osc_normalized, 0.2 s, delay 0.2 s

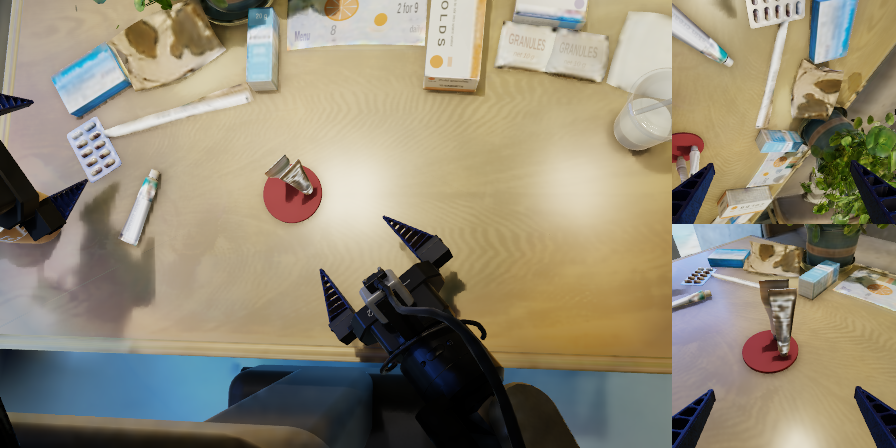R 221 -131 104, 72 60 -35, 65 -76 0, 102. L 328 209 230, 49 -12 -86, 80 46 39, 103. Camera 154 -207 846, 13 13 -98, 1 -99 -13

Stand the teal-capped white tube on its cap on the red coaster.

[0.000, 0.000, 0.000, 0.000, 0.000, 0.000, -0.99, -0.031, -0.002, -0.173, -0.093, 0.068, 0.174, -0.52]
